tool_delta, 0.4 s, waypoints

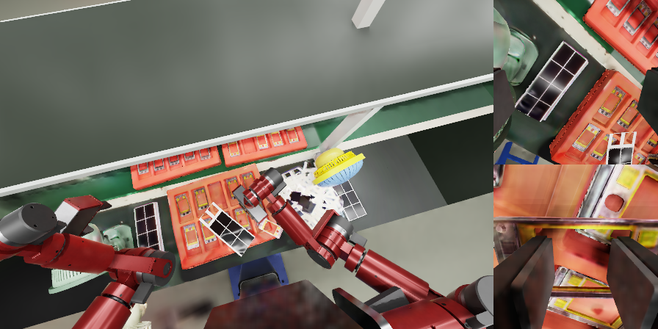R 11 833 80, 0 100 0, 66 0 -75, 32. L -460 605 29, -8 96 26, 57 -17 81, 78. Camera 904, 0 95 31, 100 0 0

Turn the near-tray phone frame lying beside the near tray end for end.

R500500502500500500496
